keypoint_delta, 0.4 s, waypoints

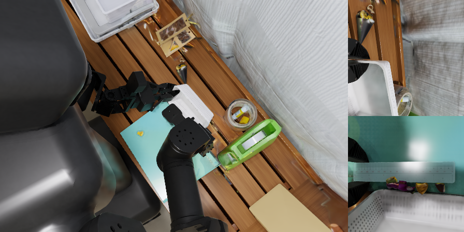R 77 1084 152, 8 100 -2, 74 -4 68, 30. L 5 1021 332, 86 43 29, 35 -8 -93, 3. Camera 1104, 0 97 23, 100 0 0

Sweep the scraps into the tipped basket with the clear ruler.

R500501511516499522477502473 L499501500498501505501501496
